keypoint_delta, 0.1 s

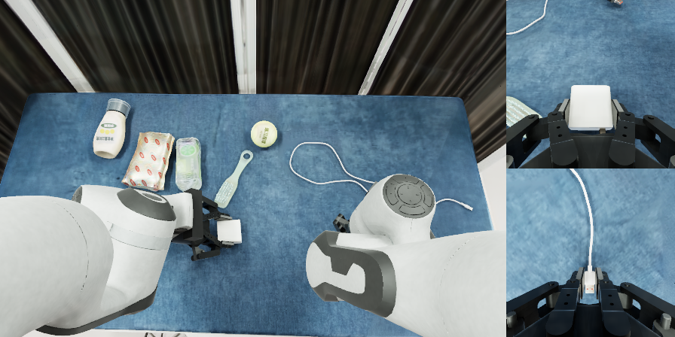R 201 811 163, 0 100 0, 77 0 -64, 13. L -80 800 192, 65 75 6, 8 1 -100, 47. Camera 843, -2 92 39, 100 2 0

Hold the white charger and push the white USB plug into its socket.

R498497499512499494488499506 L524490507495499526506500447
